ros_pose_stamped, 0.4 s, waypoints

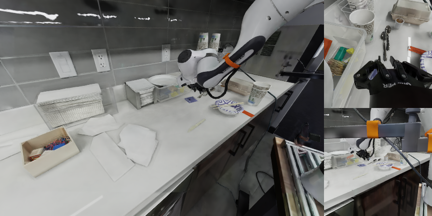R 594 -266 55, -8 -68 -73, -99 12 -1, 40. Camera 388 502 402, 46 -71 -54, -84 -55 1
pose: {position: {x: 0.5936, y: -0.2657, z: 0.0549}, orientation: {x: 0.616, y: -0.697, z: 0.246, w: 0.272}}
gripper: {position: 0.0401}

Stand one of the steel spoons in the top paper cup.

pose: {position: {x: 0.5822, y: -0.3082, z: 0.0099}, orientation: {x: 0.627, y: -0.679, z: 0.258, w: 0.281}}
gripper: {position: 0.0397}
